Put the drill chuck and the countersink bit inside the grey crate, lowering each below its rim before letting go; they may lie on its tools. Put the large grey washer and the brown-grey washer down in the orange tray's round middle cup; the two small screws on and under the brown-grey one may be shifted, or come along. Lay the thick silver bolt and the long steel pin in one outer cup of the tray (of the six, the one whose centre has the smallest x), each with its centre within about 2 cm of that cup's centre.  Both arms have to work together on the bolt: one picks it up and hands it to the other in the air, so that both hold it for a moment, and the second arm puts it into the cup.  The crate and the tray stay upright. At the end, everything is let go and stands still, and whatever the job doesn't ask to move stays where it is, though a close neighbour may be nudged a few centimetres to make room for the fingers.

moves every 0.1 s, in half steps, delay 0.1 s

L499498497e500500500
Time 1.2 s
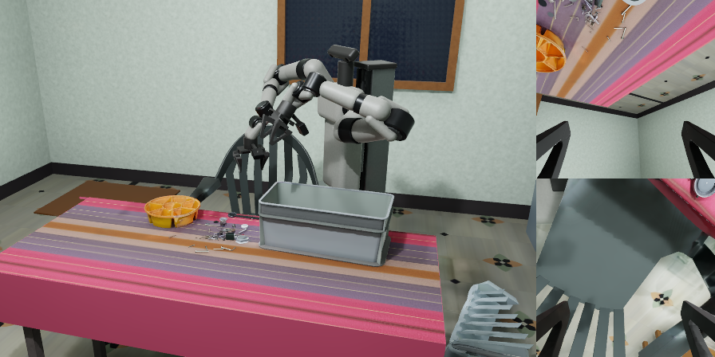C520 R480667744500600501406501467089e511580814 L496610657445581479533499406089e595589625

L497498490502496501500e502502501
L495492479506492502500e504506499
L490486464509488505500e507508498
L485482452514484507500e509512499
L483474441516480510500e509514499
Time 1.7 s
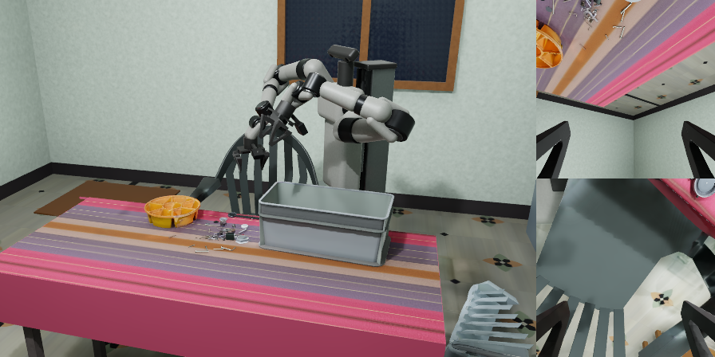C520 R480667744500600501406501467089e511580814 L495609651446582481539505408089e596591625

L482472432517478511500e509516499
L483478424521476512500e508520496
L483480417526474511500e508526496
L486482410528472512500e504530495
L485478405526472516500e501532498
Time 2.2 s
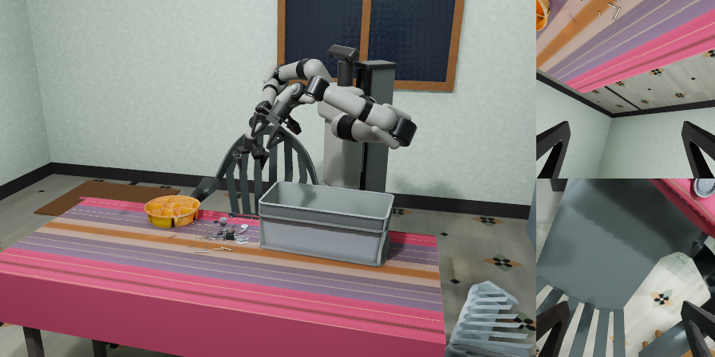C520 R480667744500600501406501467089e511580814 L490606633443581486557526422089e597596624

L486488403529470515500e498536499
L487508408534472512500e494538500
L485520414535474510500e489540500
L480530420535476510500e483542500
L475546435537478509500e476542502
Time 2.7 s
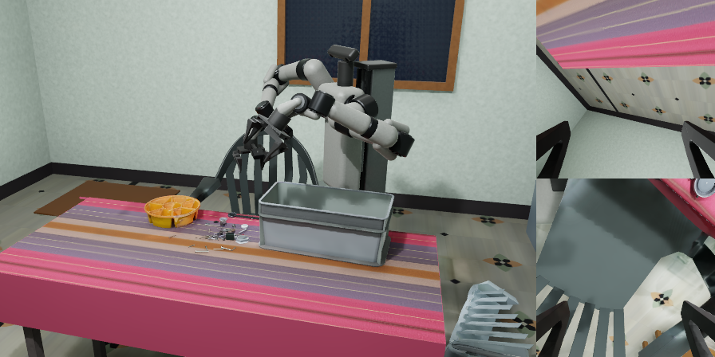C520 R480667744500600501406501467089e511580814 L487610610439579495570550448089e595605624

L466558452538480505500e469542504
L458570470538484501500e458542504
L448578490536490500500e451540506
L440580514535494498500e446536508
L431586539534498495500e439532510
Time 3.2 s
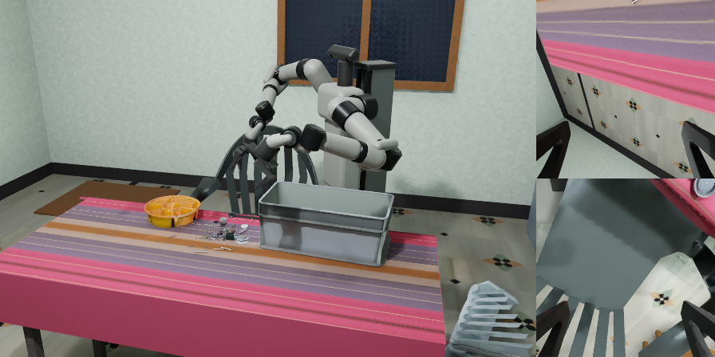C520 R480667744500600501406501467089e511580814 L476630605440579514575561476089e585614625

L426586564529504491500e433526514
L422584586525508490500e428520516
L422578608521512489500e425514520
L425574624516516486500e422508523
L431568637510520484500e418500526
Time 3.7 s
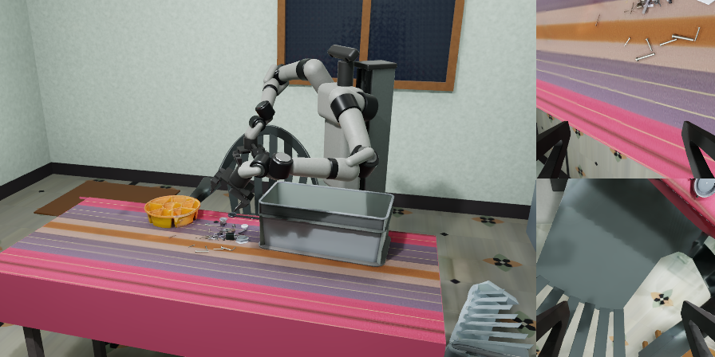C520 R480667744500600501406501467089e511580814 L459655628453581536582555482089e568619630

L440562646505524485500e419494530
L453554647499526485500e420488533
L465552643493528485500e424484534
L476548636488530485500e427478537
L487544625483530488500e433474539
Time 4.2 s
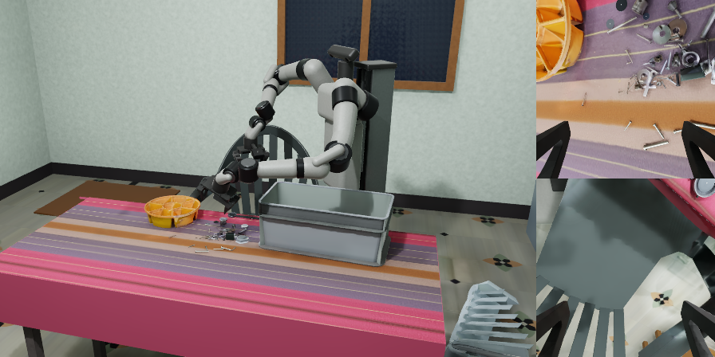C520 R480667744500600501406501467089e511580814 L450673665478588542583540461089e550616637

L496540611481528489500e439472539
L502538594477528492500e443470539
L507536575475528493500e450470539
L508532560472526494500e455470537
L507526545472522496500e461470537
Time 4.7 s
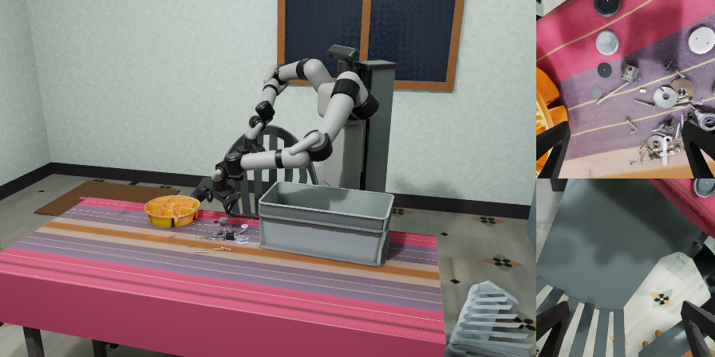C520 R480667744500600501406501467089e511580814 L453685687496596526573521435089e536610646

L507522532473522499500e467472533
L505518521477520500500e472474530
L504516512478516501500e477478528
L502512507480514501500e481482523
L501508504485512501500e484486520
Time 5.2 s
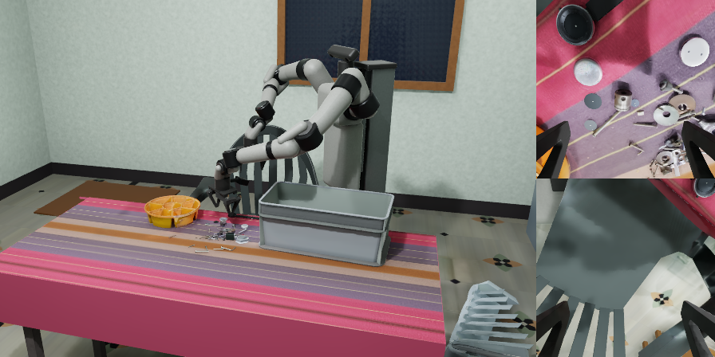C520 R480667744500600501406501467089e511580814 L456690692500600506562505422089e530604653

L498506499489508502500e488488515
L498504499493504502500e493494508
Le496498505
hold
hold
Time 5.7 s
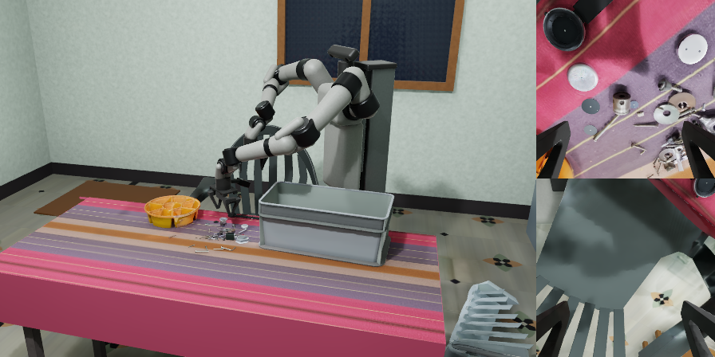C520 R480667744500600501406501467089e511580814 L456691692500600501559501419089e528602656

hold
hold
L498512499498502499460
L496520501498504499460
L494530504500506500460
L494534511502506501477
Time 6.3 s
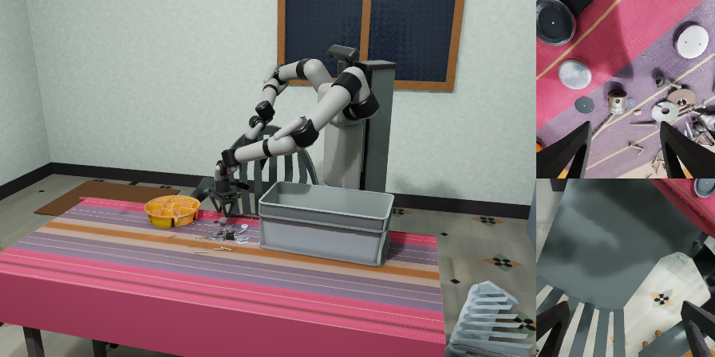C520 R480667744500600501406501467089e511580814 L455695691500600499557499418039e527604658

L494530511503504499492
L497520509
L497514509
L498514506
L500514506
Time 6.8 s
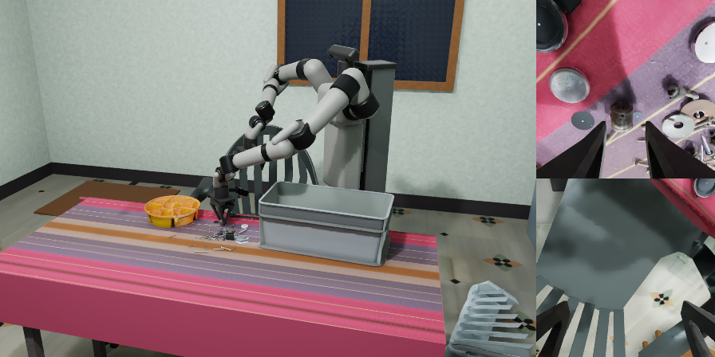C520 R480667744500600501406501467089e511580814 L454700692500600499556499417031e525607662

L500514506502502501500
L500512506
L500510506
L501508504
L499504504504500499469
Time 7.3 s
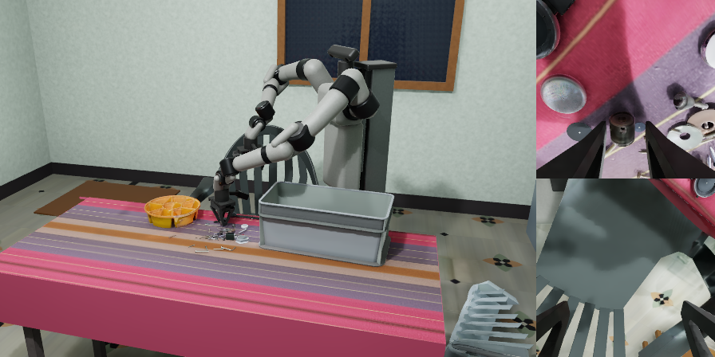C520 R480667744500600501406501467089e511580814 L454703692500600498556499417031e525608663

L499500504504500499469
L499500502502500501482
L501500504502502501483
L501500503502500501483
hold
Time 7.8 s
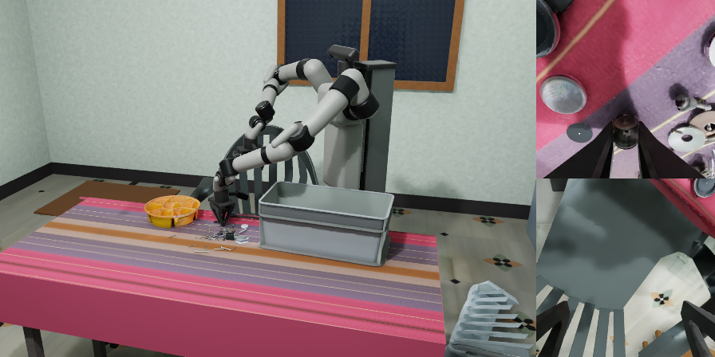C520 R480667744500600501406501467089e511580814 L454703692500600499556500417018e525609664

hold
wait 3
L500490500
L501480498
L509456493498494499490
L516436480496486499490
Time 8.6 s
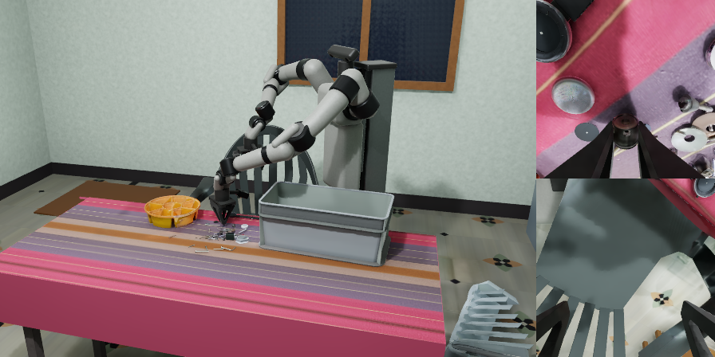C520 R480667744500600501406501467089e511580814 L455700694500600501557501418018e526607660

Re499482491 L513444477496488499490
Re498478489 L517448466496484499490
R492496497 L528444470496480499490
R494496494 L535436468496478499490
L518450473496484501490
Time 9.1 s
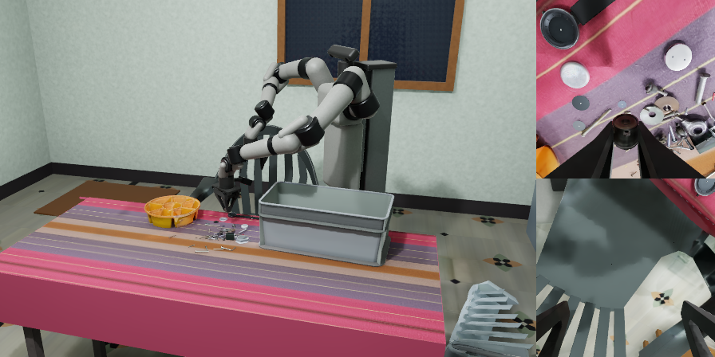C520 R480667745500600501406500467089e510578812 L461685690499600502569502427018e533598650

L521454471496484499490
Re499480491 L534448472497480497490
R503502503e500478489 L539436469497476497490
R496496501 L521450471496482499490
R492498493499496502460 L528458470496484499490
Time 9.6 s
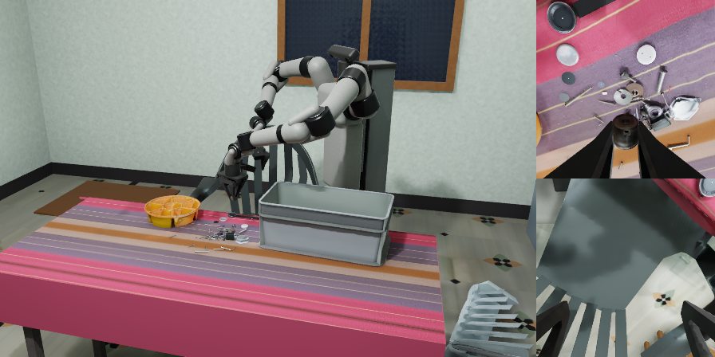C520 R480667744500600501406501467089e510576811 L466672684499600500579501439018e541588641

R495506490500494500460 L546460468499480497490
R493508489501492498460 L553452460499478497490
R498506495501494498463 L530464464496484499490
R492508487501490498478 L534470465496486499490
R485512476501482498493e481494472 L548470466499482497490
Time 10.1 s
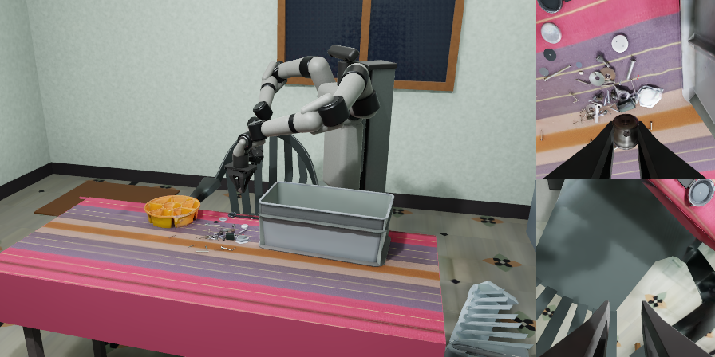C520 R478668741500600500408500461016e508577809 L475664678499600500587501452018e551580636

R482516468501478498500e476496466 L560466458499480497490
R489510479503486499500 L537472458498484499490
R487512476503484499500 L540478466500488500490
R483516470501478498500 L551480465500488500490
R479518465501474498500 L564478459500488500490
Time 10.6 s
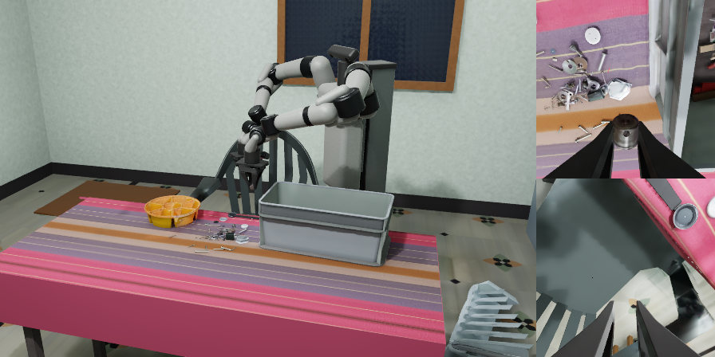C520 R473671733499600500416499445017e504578804 L488658671500600500592500462018e562573632

R489514477501484498500 L539484463497490501490
R485512476501484498500 L541492468498494499490
R481516470501480498500 L553500470
R477520464503476499500 L567502463
R492516476501484498500 L544500467
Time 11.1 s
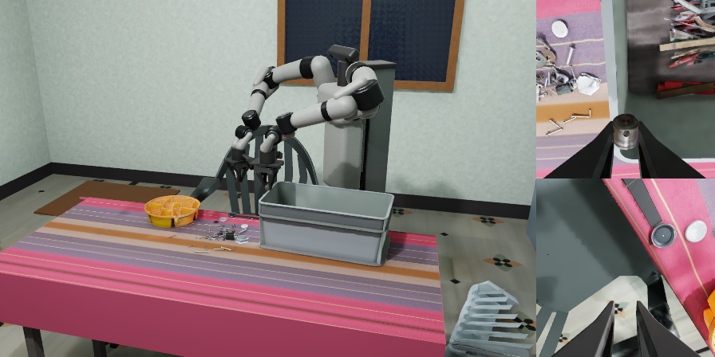C520 R467675725499600500428499431017e499582798 L501657662501600501594499467018e575567631

R490514475501484498500 L539510474
R483516470501478498500 L547522477
R475520463501474498500 L565534473
R490514475501484496500 L539520476
R491516478501486496500 L536524483
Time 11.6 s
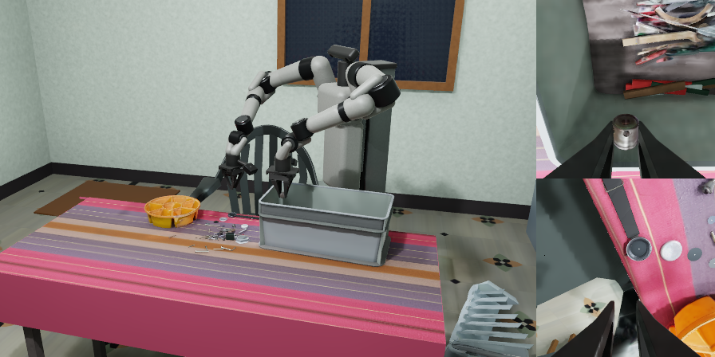C520 R462678718499600500440499420017e496586791 L513662655501600500595499468018e586565631

R483516470501480498500 L542536485
R478520462501476498500 L560548481
R491514473501482498500 L542534483
R489516471501482498500 L528538487
R483518466501476498500 L526554486
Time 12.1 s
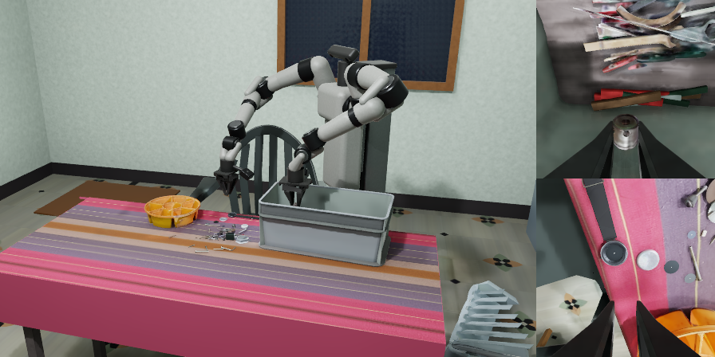C520 R458681711499600500455499411017e493590784 L521670653499600500594501467018e589566631

R476518460501474498500 L536568490
R483518458501474496500 L525574490
R482520457501474496500 L505572498
R482520457501474498500 L501574503
R481522453501472498500 L503560503
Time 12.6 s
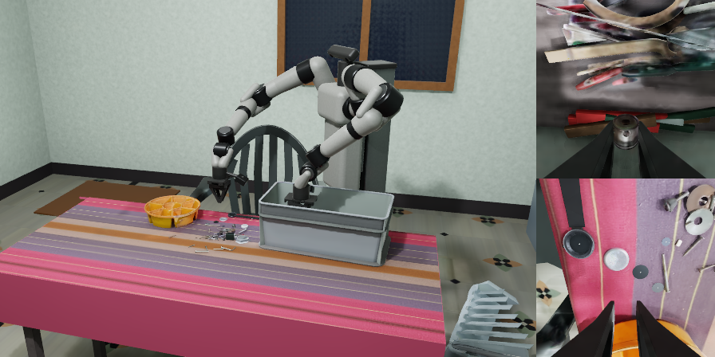C520 R450685701499600500476500403017e490596773 L526688651500600500595500467018e586572629

R482520451501472498500 L502542501
R484518456499476497500 L500528500
R493520466499480497500 L497514497
R497520473499486497500 L497506497
R499518478499490497500 L497500497
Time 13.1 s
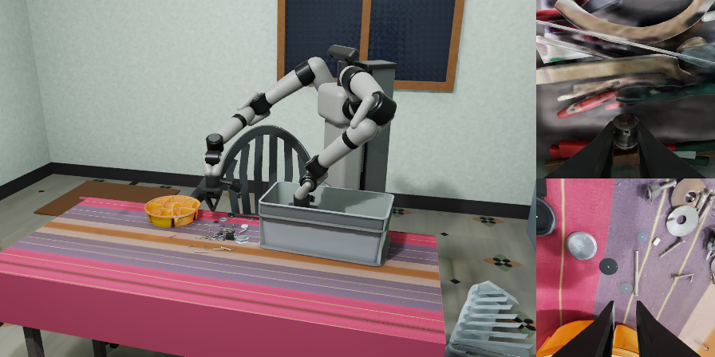C520 R445691694499600501494501400017e490602760 L527694652501600501594499467018e582577628

R501512479497492497500 L497500497
R501508481496494499500 L495500496
R503504486 L497500497
R503504491 L497500497
R502506494
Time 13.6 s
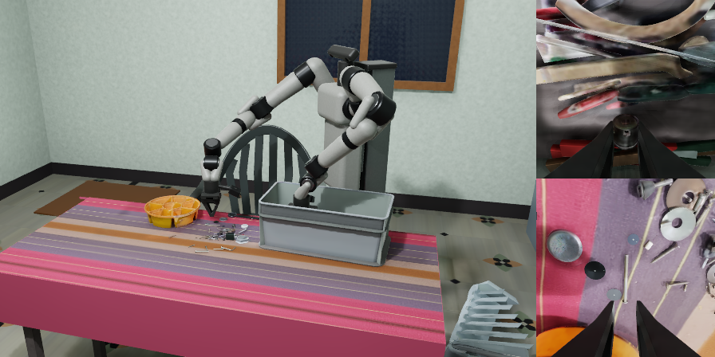C520 R444694691499600501498501400017e491604755 L526694652501600500594499467018e581577628

R502508494
R505508493
R505504493
R503500492 L500500500500498500514
R502496494 L500500500500498500513
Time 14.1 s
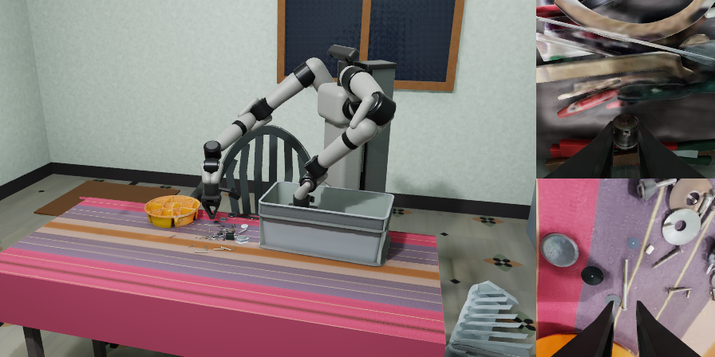C520 R444696691499600501497501400017e491605753 L526694651501600500594499467018e581577628

R502496494 L501500503502500501511
R502496494
R503494492
R501494496
R501496498
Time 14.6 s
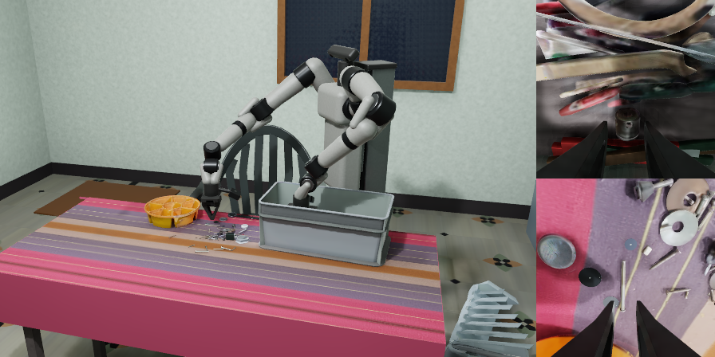C520 R445696690500600500498500400017e491605753 L526694651500600500594500467029e581577628

hold
hold
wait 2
R500504500
R501508503
R501512503500504500500
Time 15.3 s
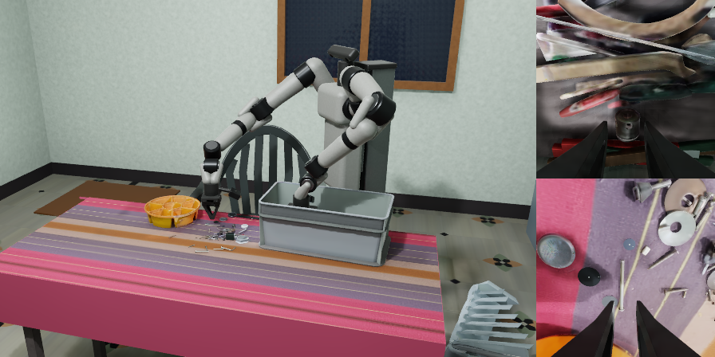C520 R445696690500600499498499400017e491605752 L526694652500600500594500467029e581577628

R501510503
R501514504
R502516505
R501518504502504501500
R501512503
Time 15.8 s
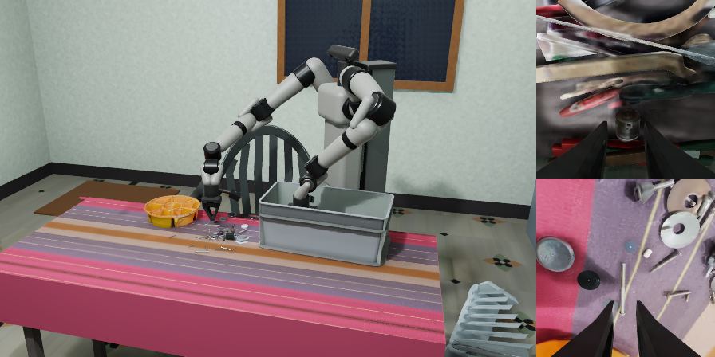C520 R445698691500600500497500400017e491605752 L526694652500600500594500467029e581577628

R499512502
R499514502
R501518503
R502514501
R501512498
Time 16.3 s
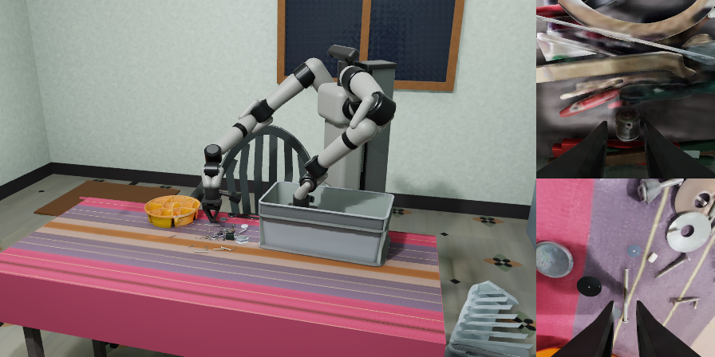C520 R445700691499600501496501400017e492606751 L526694652500600500594500467029e581577628

R501512498
R503514499
R503512499
R502510501
R503510499
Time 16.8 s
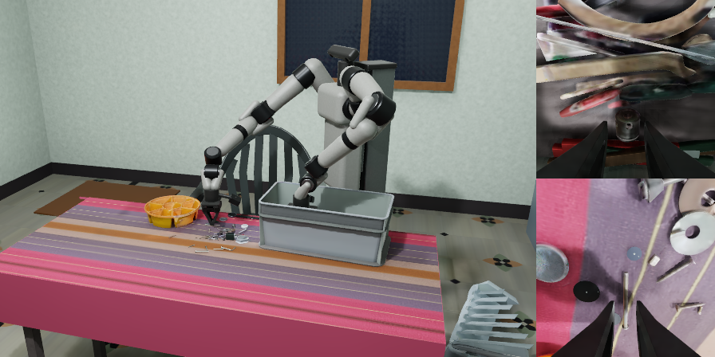C520 R444702691499600501496501400017e492607749 L526694652500600500594500467029e581577628

R502512501
R502512501
R503512499
R503512499
R504512499
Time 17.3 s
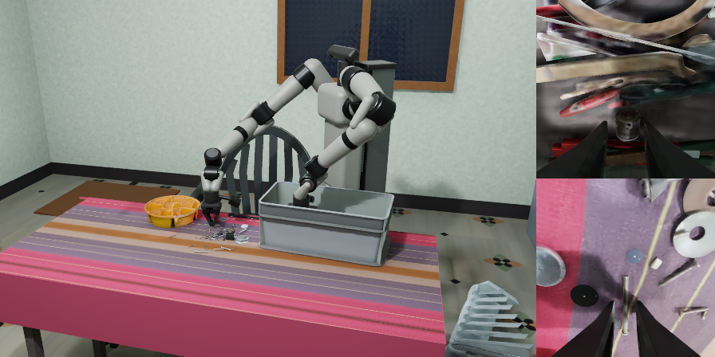C520 R444704691499600501496501400017e493608748 L526694652500600500594500467029e581577628

R504512499
R500500500
R500500500500500500500
hold
hold
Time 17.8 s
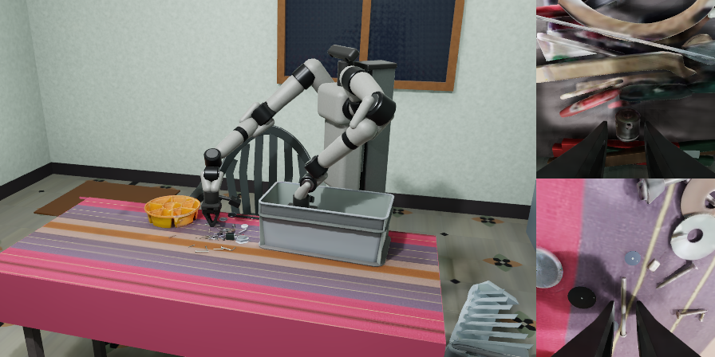C520 R444704691499600500496500400017e493608748 L526694652500600500594500467029e581577628

R499502504500500500483
R499502504500500500483
R499502502502500501495
hold
hold
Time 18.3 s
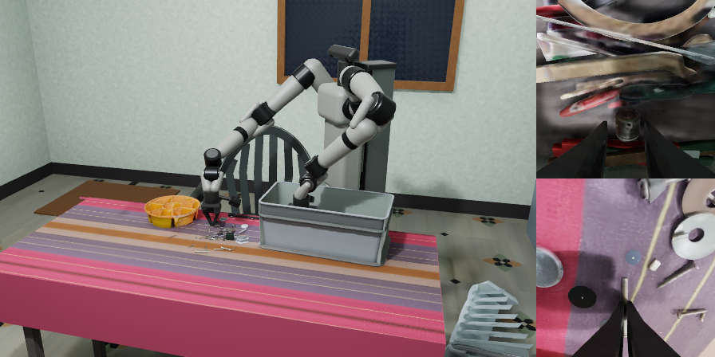C520 R444704691499600501496501400002e493608748 L526694652500600500594500467029e582577628

hold
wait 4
R500492500 L498484499
R499482502 L498470499
R492454505499506502499 L500436494
R474430518500512506499 L504410499
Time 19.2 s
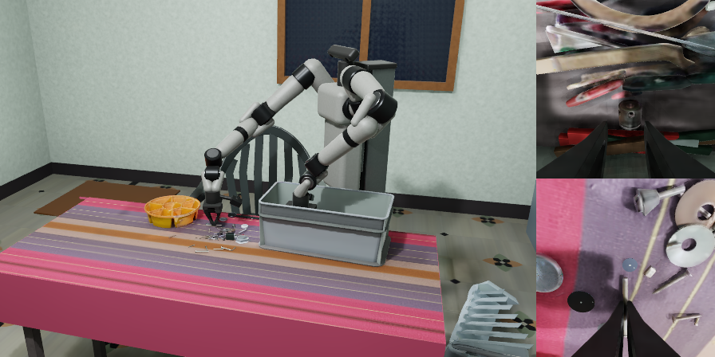C520 R446702690501600501496501400002e492607750 L526688651499600501594501466029e584574629

R464432523499512508499 L492410499
R467452526502512507499 L481422499
R480472520501510504499 L479436505
R483474517501508503499 L464440512
R480468514501508504499 L455446513
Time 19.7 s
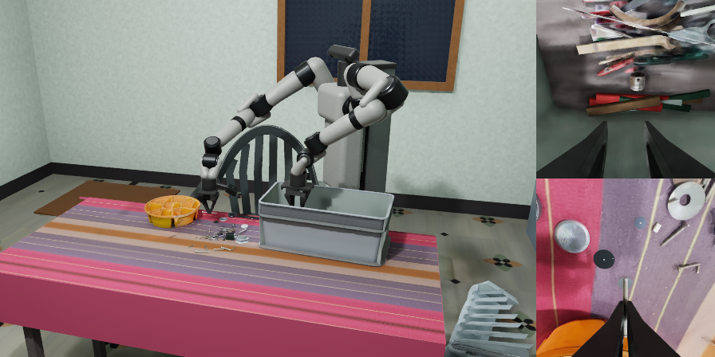C520 R441692695497600501487500401002e490602759 L522670653500600500595500467029e589566631

R477464515501508504499 L449446518
R479470518501508504499 L444450526
R475478523501510504499 L443456528498498499500
R477480523501510504499 L441460528498496499500
R477482523501510504499 L442472532499492497500
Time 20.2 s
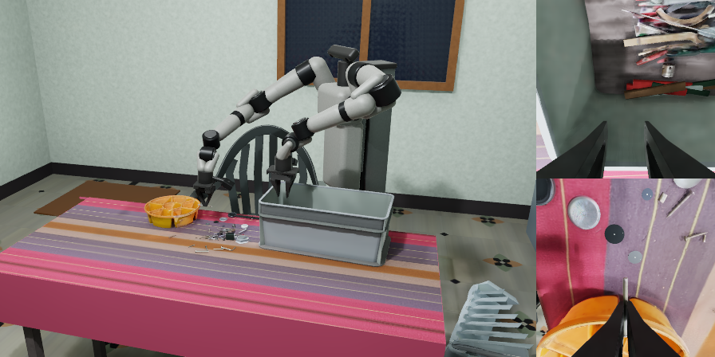C520 R436686699495600501479500402002e489598762 L508659659499600500595501468029e582565631

R475482521501510504499 L440482538501490498500
R475482523501510504499 L440490538501488498500
R472484524501510504499 L441498540501486498500
R470484525501510504499 L440504542499484497500
R470488523501510504499 L447506540501484498500
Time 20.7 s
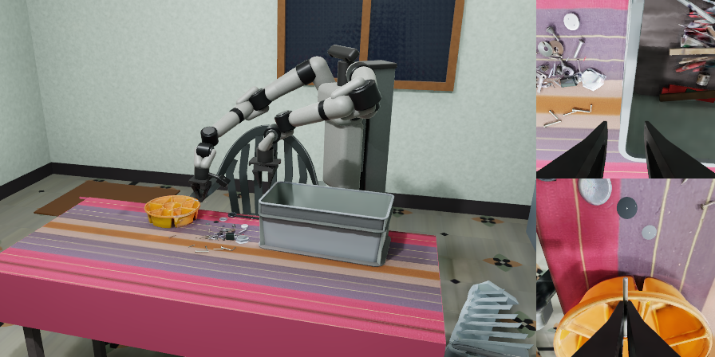C520 R432684704492600502473500404002e489597765 L492656667499600499598501480029e567569632

R462488529501512504499 L448514538501478498500
R457488537500514506499 L446524531501468496500
R454490539500514506499 L447534528501464496500
R454492539498514506499 L451536529503464497500
R455492535498514506499 L457542525503462499500
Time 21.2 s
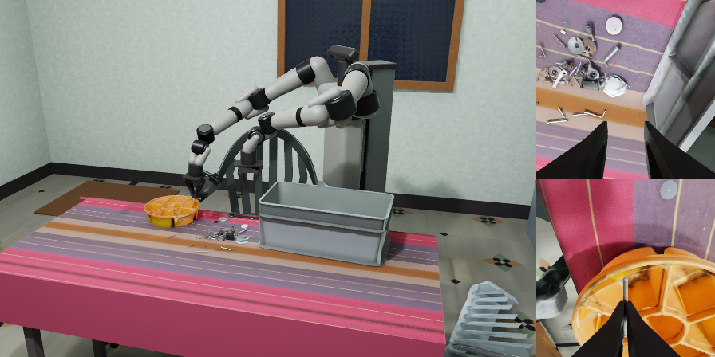C520 R422683713489599504462500408002e489596766 L479662673500600499600500506029e551579636

R461494532498512506499 L456542522502460501500
R463498531498512506499 L474552518503462499520
R466500530498510506499 L486558514503462499520
R473504522499508504499 L502568507503460497511
R478504513497508503499 L507572505503460499500
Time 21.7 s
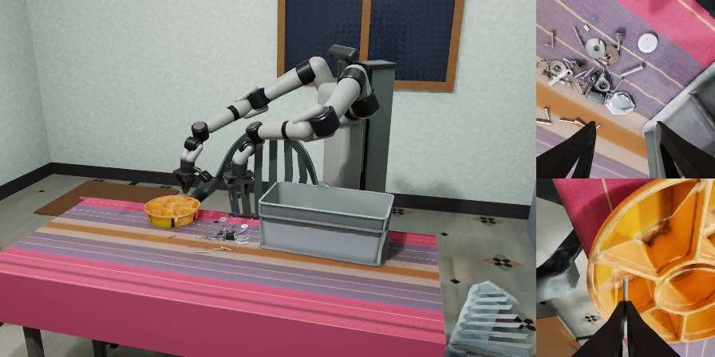C520 R413683723486599506452499412002e489597765 L472675675499600499592501540048e542593641

R482504508497506503499 L511572504501462498500
R485504507 L512566507501468496500
R488502504497502501499 L508546507503476497500
R494502498 L504536506503484499500
R498502493 L504532501503486499500
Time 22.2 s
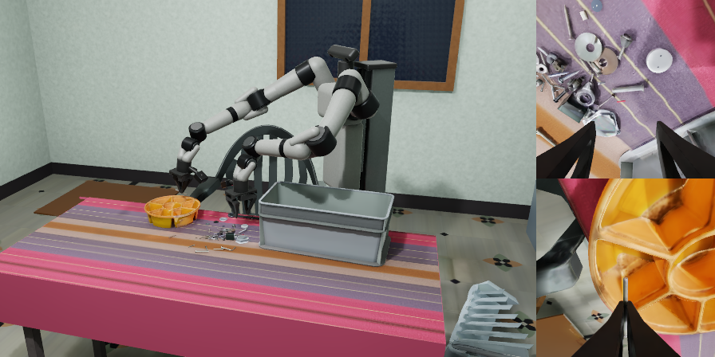C520 R410684726485599507448498415002e488598764 L474688676500600499580501560048e540608643

R498500493 L504528501501488498500
R498498495 L504524499500490500500
R498498495 L500518500500494500500
R498498495 L500512500e494500504
R496500494 L498510499500496500500e494494504
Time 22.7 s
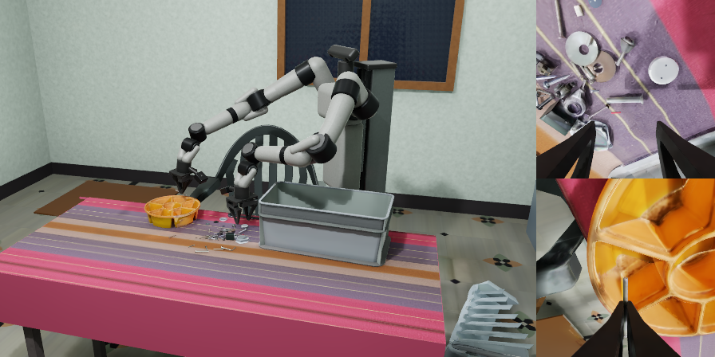C520 R410685726485599506448497414002e488598763 L474694675500600500575500566048e540613645

R497500497 L499508502
R499502497 L501510503
R501504498500502500499 L503514503
R498502499 L503514503
R498502499 L503508503
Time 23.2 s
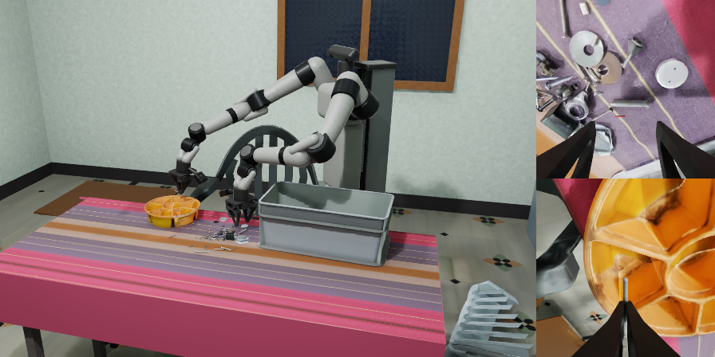C520 R410685726485599506448497414002e488598762 L474696675500600500575500566048e540613645

hold
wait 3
R501504503
R503506503
R502520505499500504499
R503530503
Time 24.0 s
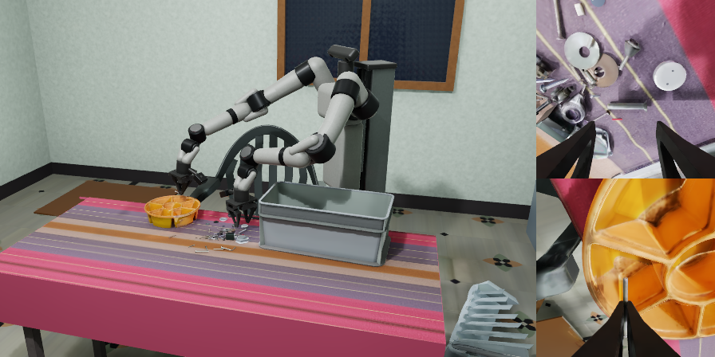C520 R410686725484599505448496415002e489599762 L474696676500600500575500566048e540614646

R501542504499500508499 L499512502
R494546498498500510499 L499524504
R495542496499500508499 L500536506500502500500
R500538487495500507499 L499540504e493508512
R500526489496500505499 L499530502e493502508
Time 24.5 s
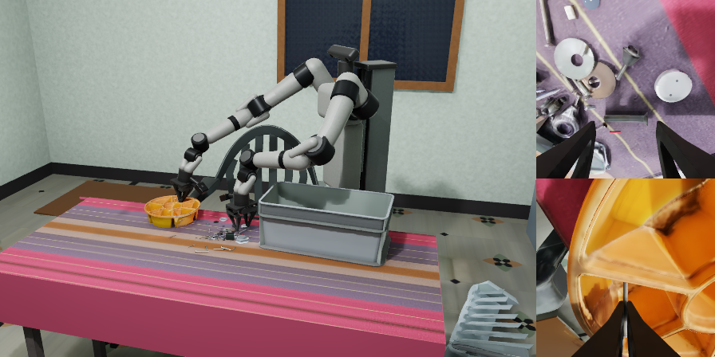C520 R409696725477597504449491415002e489604761 L474702676499600499575501566048e539615647

R497516497499500504499 L501514503
R497506497499500502514 L499502502501500498460
R499502496499500502510 L498502499500502500460
R501500498499500502507 L502502501502502501464
L502502501503500499464
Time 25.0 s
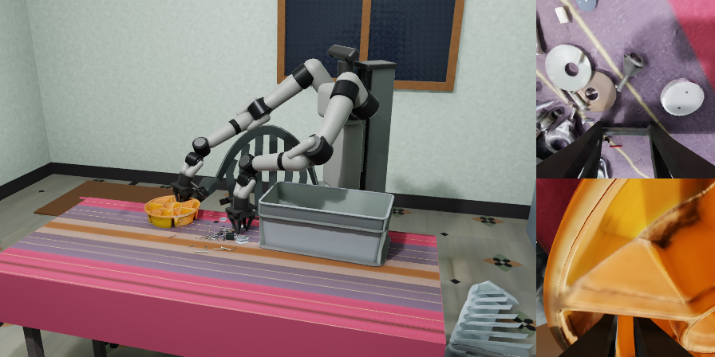C520 R409699725476597504449490415012e490606760 L473704677499600499576501565037e538616649

R496496499 L504502501501500498464
R495496502 L503500503
R499488504501500498500 L503500499
R501478504501500496500
R502464507503500492500
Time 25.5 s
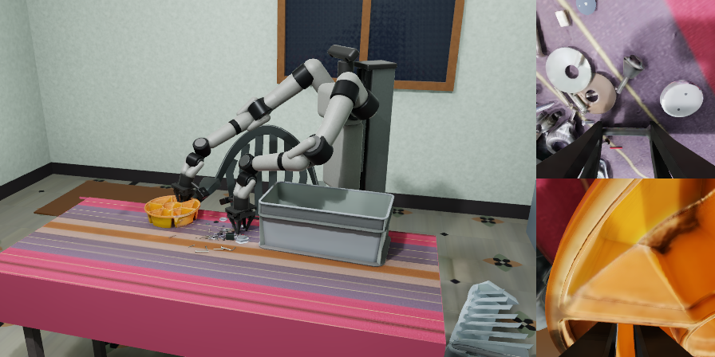C520 R409698725477597503448490415011e490605761 L473704677499600500576501565037e538616649

R504458506503498491500
R504460506503498492500
R504470506504498495500
R502482505
R502486505504498495500
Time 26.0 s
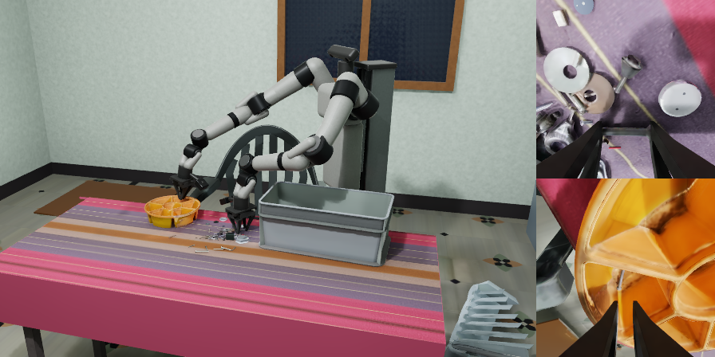C520 R410690726481598505448494415011e489601763 L473704677500600500576500565037e538615649

R506486502502498494500
R503484503
R504484501501500496500
R502486505
R502486505
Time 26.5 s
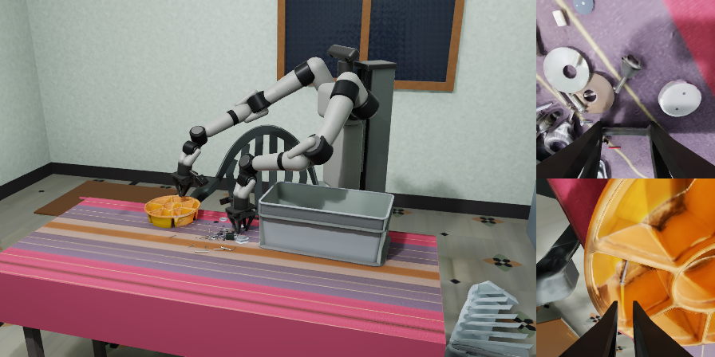C520 R410688726484599505448496415011e489599764 L473704677500600500576500565037e538615649

R502486505501498496500
R502490505
R502494501
hold
hold
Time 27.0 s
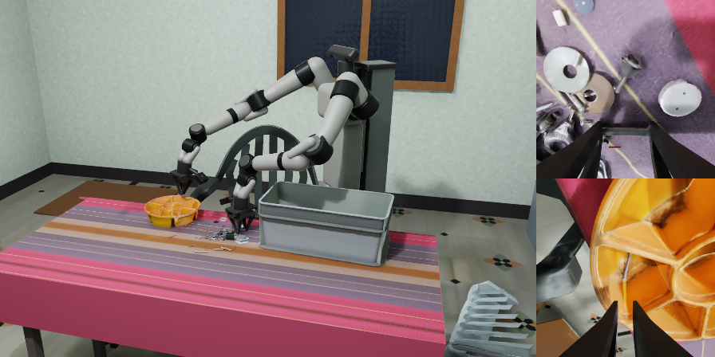C520 R411686727485599505448497415011e489598765 L473704677500600500576500565037e538615648

hold
R506492500497498501509 L500492500
R507484498492496504509 L500482500
R517470500480494508506 L497464508506506502490
R525460503471494511500 L491450512513510505490
R541456504467492514500 L481448517521518508490
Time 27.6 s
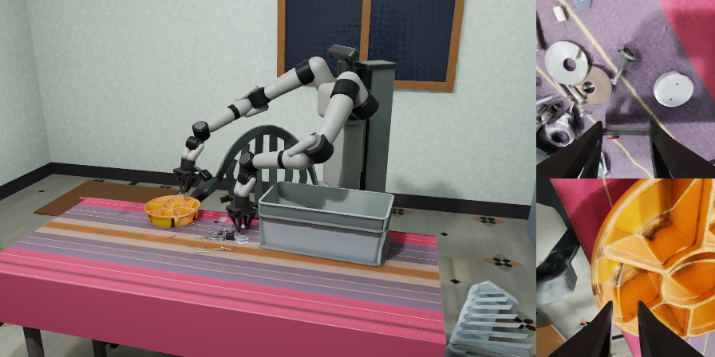C520 R416681723483598491454484413019e490594776 L473699678500600503578498562037e539612646

R549456507465492515500 L479452516525524507490
R559458502465492513500 L481454518527526508490
R557458502465492513500 L482454521527526508490
R556460497465492513500 L481454523529526508490
R557462495466492511500 L477452522528524510490
